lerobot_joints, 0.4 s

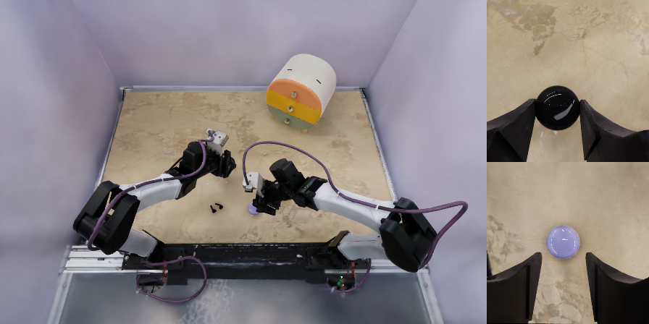R joints 46 74 38 -15 -24 -28, 173 -45 74, 10 70 -71, 99 -13 1, 51. L joints -32 83 35 21 10 -9, 321 64 96, 65 -61 -45, -58 -78 22, 49. Camera -156 15 951, 49 -1 -87, 0 -100 1
{"right_j1.pos": 46.3, "right_j2.pos": 73.6, "right_j3.pos": 38.2, "right_j4.pos": -15.0, "right_j5.pos": -24.2, "right_j6.pos": -28.2, "right_grip.pos": 56, "left_j1.pos": -31.9, "left_j2.pos": 83.5, "left_j3.pos": 35.4, "left_j4.pos": 21.5, "left_j5.pos": 9.8, "left_j6.pos": -8.8, "left_grip.pos": 55}

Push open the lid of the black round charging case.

{"right_j1.pos": 41.2, "right_j2.pos": 65.2, "right_j3.pos": 63.0, "right_j4.pos": -46.1, "right_j5.pos": -16.0, "right_j6.pos": -25.3, "right_grip.pos": 0, "left_j1.pos": -31.1, "left_j2.pos": 95.6, "left_j3.pos": 42.6, "left_j4.pos": 45.5, "left_j5.pos": 56.1, "left_j6.pos": 2.0, "left_grip.pos": 6}
